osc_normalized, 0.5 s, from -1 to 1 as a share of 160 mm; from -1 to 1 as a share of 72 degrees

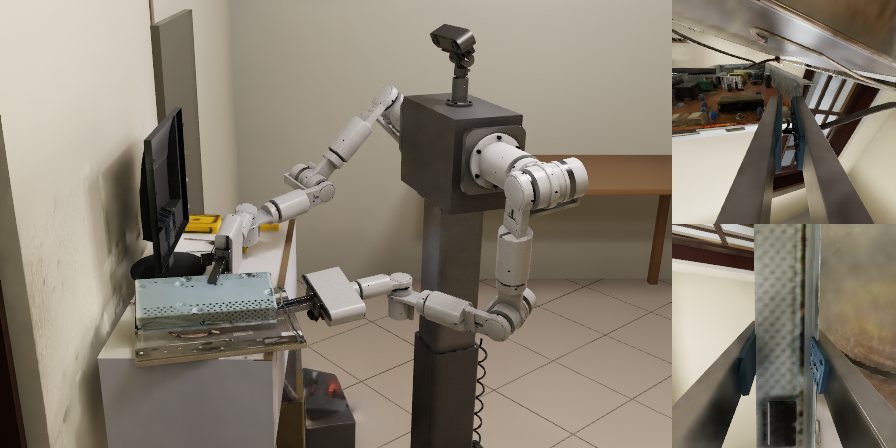R 646 65 88, 45 86 -24, -1 -27 -96, 30. L 514 168 55, 99 13 -3, -13 95 -29, 6. Base. Camera 904 1736 849, -30 -89 -34, -95 32 0

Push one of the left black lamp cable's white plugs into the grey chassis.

[0.006, -0.003, 0.000, 0.000, -0.001, -0.003, 1.00, 0.021, -0.002, 0.001, 0.001, -0.001, 0.002, 0.94, 0.000, 0.000, 0.000]
